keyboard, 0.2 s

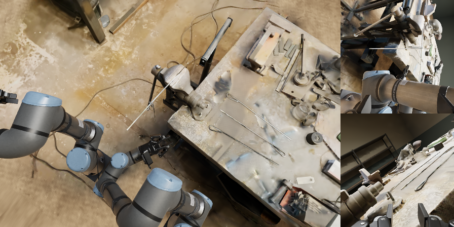R -4 1227 185, 90 2 43, 36 53 -77, 37. L -658 921 315, 87 50 0, 50 -86 -6, 88. Camera 1311, 0 96 26, 100 0 0

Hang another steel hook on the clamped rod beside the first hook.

R> d6 w2 i2 e1 j2 x1
